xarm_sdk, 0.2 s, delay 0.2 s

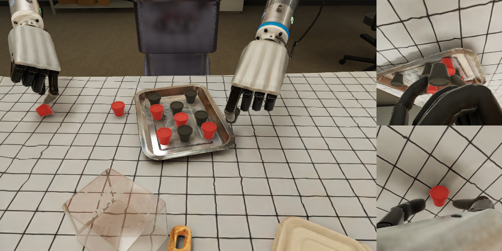R 360 -284 46, 5 -8 -100, 83 55 -1, 38, tips 0 94 120, -10 128 143, -23 81 103, -33 82 79, -50 83 72. L 436 120 63, -15 -59 -80, 97 -24 0, 29, tips 15 93 117, 37 118 140, 35 78 87, 45 82 71, 57 85 57. Camera 863 31 362, -79 1 -62, 0 100 1
right.set_servo_cartesian([360.5, -283.6, 46.0, -179.6, 5.4, 123.6])
right.set_gripper_position(302)
right.move_thumb(0.0, 94.1, 120.3)
right.move_index(-9.8, 127.6, 143.2)
right.move_middle(-23.1, 80.6, 103.0)
right.move_ring(-33.1, 82.2, 79.0)
right.move_little(-50.0, 83.2, 71.6)
left.set_servo_cartesian([436.1, 119.6, 62.9, -179.6, 37.2, 76.3])
left.set_gripper_position(239)
left.move_thumb(15.5, 92.9, 117.3)
left.move_index(37.4, 117.7, 140.2)
left.move_middle(35.1, 78.0, 87.2)
left.move_ring(44.7, 82.4, 70.7)
left.move_little(56.9, 84.7, 57.0)

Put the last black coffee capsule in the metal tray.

right.set_servo_cartesian([357.7, -278.4, 50.2, -180.1, 24.4, 122.1])
right.set_gripper_position(359)
right.move_thumb(0.0, 94.3, 120.1)
right.move_index(-9.8, 127.4, 143.2)
right.move_ring(-33.1, 82.2, 78.9)
left.set_servo_cartesian([423.0, 11.9, 61.4, -179.8, 37.5, 62.9])
left.set_gripper_position(84)
left.move_thumb(15.5, 92.8, 117.5)
